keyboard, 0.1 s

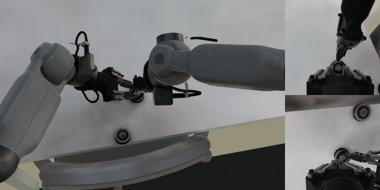R 4 1048 436, -18 97 19, -98 -16 -11, 1. L -21 1053 434, 68 73 8, 11 1 -99, 25. Camera 1083, 0 93 38, 100 0 0

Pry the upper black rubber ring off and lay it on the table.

R> a1 j1 x1 L> r3
